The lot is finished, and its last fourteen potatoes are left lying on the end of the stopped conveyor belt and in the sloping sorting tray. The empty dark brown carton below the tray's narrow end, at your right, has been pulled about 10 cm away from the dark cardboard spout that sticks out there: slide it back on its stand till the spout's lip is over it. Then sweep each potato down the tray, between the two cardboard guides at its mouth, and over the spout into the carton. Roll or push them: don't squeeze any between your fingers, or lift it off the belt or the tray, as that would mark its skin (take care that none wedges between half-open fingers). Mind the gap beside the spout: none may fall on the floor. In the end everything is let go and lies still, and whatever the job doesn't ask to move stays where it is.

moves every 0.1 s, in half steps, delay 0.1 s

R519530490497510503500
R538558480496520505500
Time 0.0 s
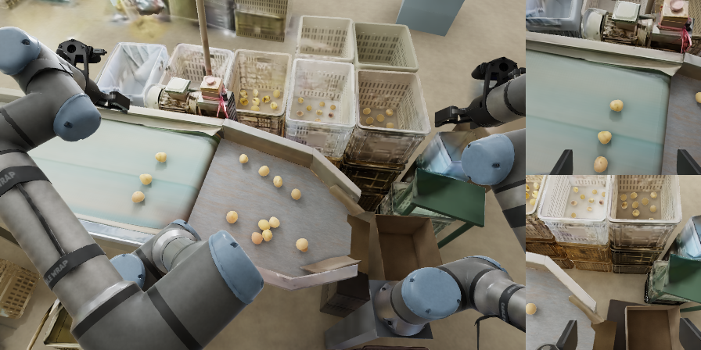C557 R629651386502588548600502493088 L405649396502589547600500497088

R568606464492538510500
R592644450489552513500
R610672442485562516500
R620688435485568518500
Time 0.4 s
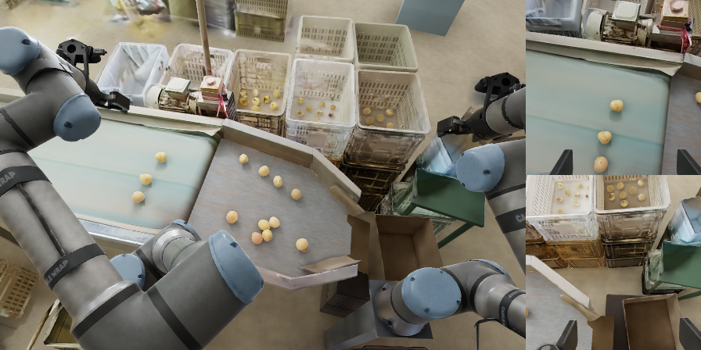C557 R638664382506590543597505477088 L405649396502589547600500497088

R625696430482570519500
R626700429482570519500
R629702427482572519500
R629704427482572519500
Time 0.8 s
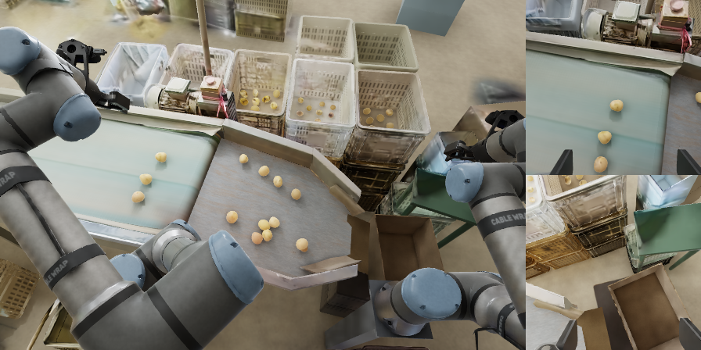C557 R653688374510593534586509450088 L405649396502589547600500497088

R628704425482572519500
R628704425484572520500
R628704425484572520500
R628704425484572520500
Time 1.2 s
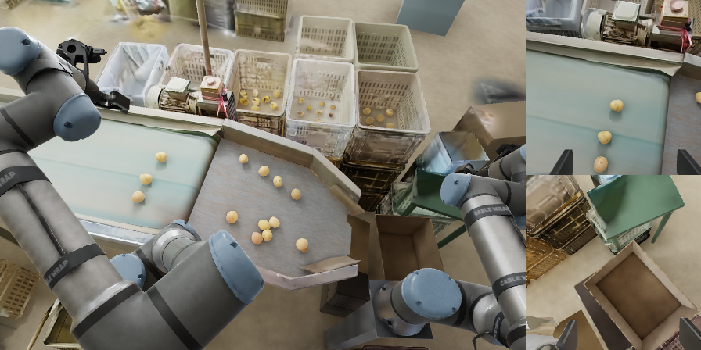C557 R669712366512596524566511426088 L405649396502589547600500497088

R626704424482572519500
R626704424482572519500
R626704424482572519500
R626704424482572519500
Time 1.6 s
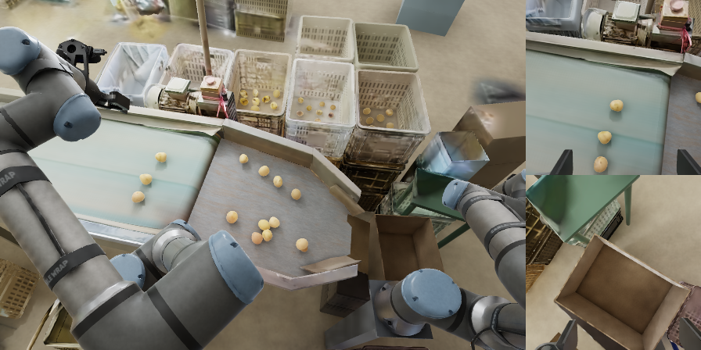C557 R684737358510599514540509409088 L405649396502589547600500497088

R621706426481574521500
R619708430481576521500
R607716438485566518500
R598724446488554515500
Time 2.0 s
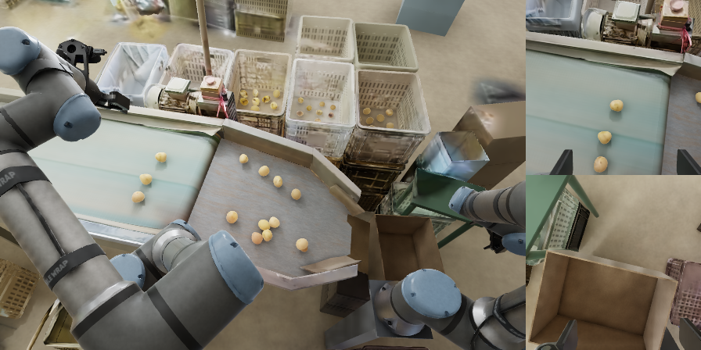C557 R699761349504600504510503401088 L405649396502589547600500497088

R577732457492536510500
R560740467496522505500
R541720477499512504500
R527700485499506502500
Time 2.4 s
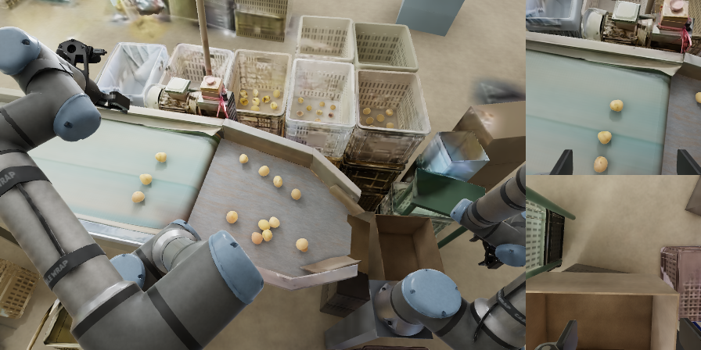C557 R708789345500600500495500400088 L405649396502589547600500497088

R514642491
R508592495
R503552497
R503526499
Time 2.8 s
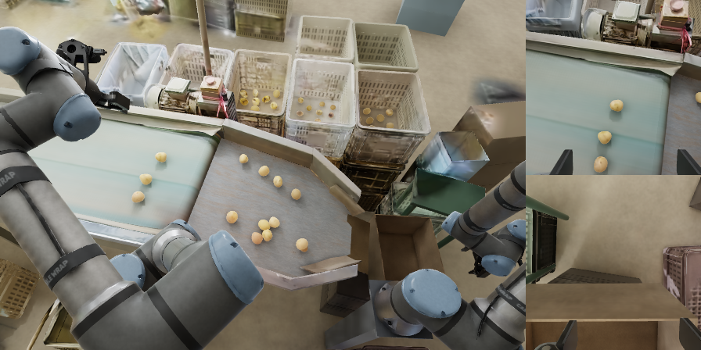C557 R710806344500600500494500400088 L405649396502589547600500497088

R502512501
R500506500
hold
hold
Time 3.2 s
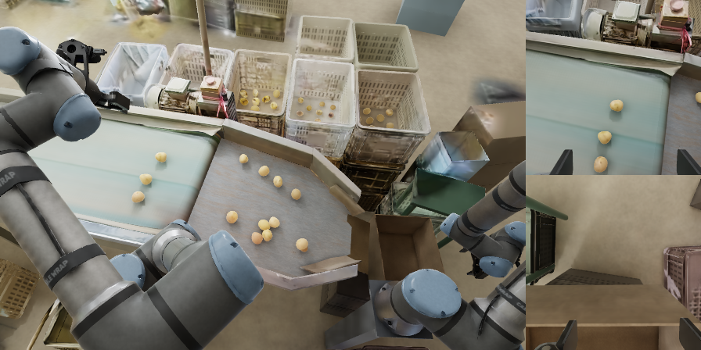C557 R710807344500600500494500400088 L405649396502589547600500497088

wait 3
R502528501
R502556501
R502594501
R503622503
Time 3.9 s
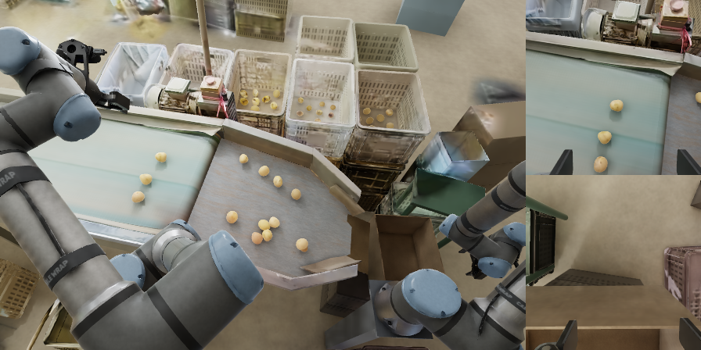C557 R710811344500600500494500400088 L405649396502589547600500497088

R499636504501502498500
R497642503
R483616506
R471590508
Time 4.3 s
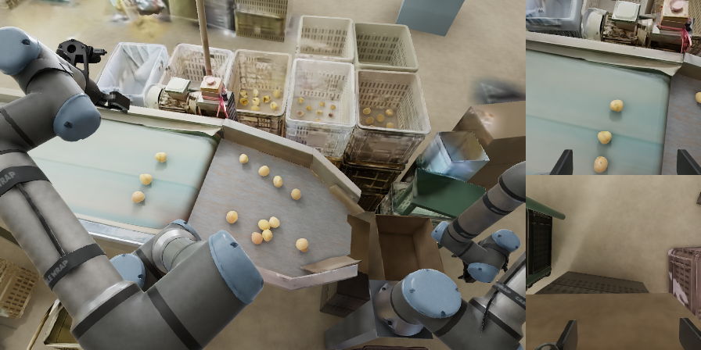C557 R710827344500600500493500400088 L405649396502589547600500497088

R458558509
R451534511
R439518509
R429508505498504499500
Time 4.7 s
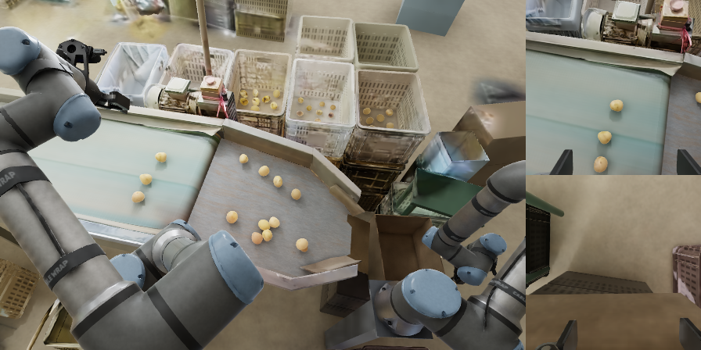C557 R705834346500600501493501400088 L405649396502589547600500497088

R416504500498508499500
R406502498498512499500
R397502495500516500500
R393502493500516500500
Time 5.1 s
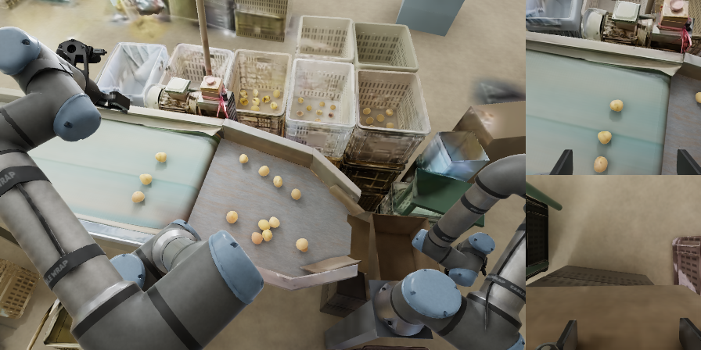C557 R695834346501600500489500401088 L405649396502589547600500497088

R391502492500518500500
R390500492500518500500
R394500491500518500500
R398500491499516502500
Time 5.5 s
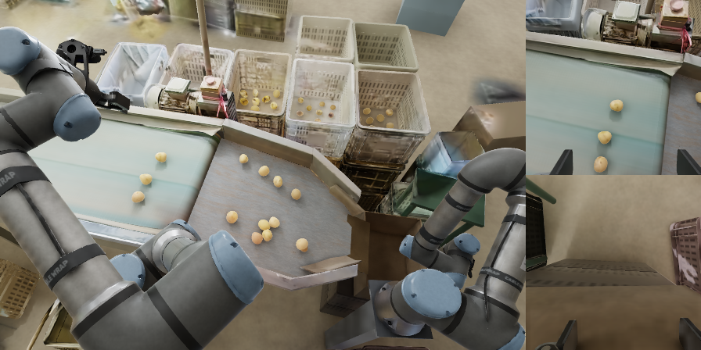C557 R682835345501600500482501402088 L405649396502589547600500497088

R426498493499512502500
R451496494499508502500
R476466495
R493438495
